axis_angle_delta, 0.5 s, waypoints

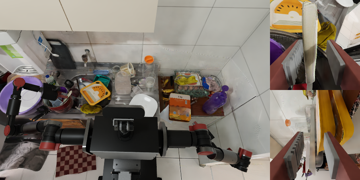R 212 -526 87, 85 52 -1, -1 1 -100, 24. L 342 475 287, 7 -75 -66, -80 -44 41, 28. Camera -166 -41 1321, 48 0 -88, 2 -100 1

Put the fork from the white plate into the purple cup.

right position: 0.0 0.0 0.0; gripper: 2.3
left position: -0.2 0.6 1.5; gripper: 2.7
